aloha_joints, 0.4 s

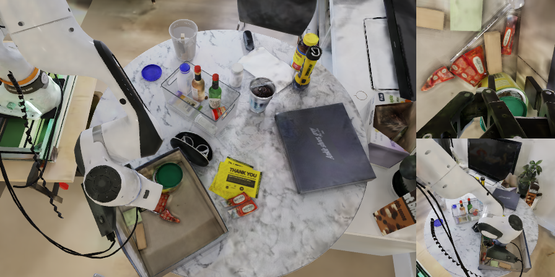R joints -12 30 -33 -120 36 129 -97, 391 -338 117, -3 26 -96, -45 86 25, 41. Camera 602 -595 974, -1 45 -89, 100 2 0
[-0.210, 0.523, -0.568, -2.098, 0.622, 2.258, -1.693, 0.46]

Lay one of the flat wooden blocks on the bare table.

[-0.272, 0.647, -0.486, -2.035, 0.690, 2.320, -1.812, 0.46]
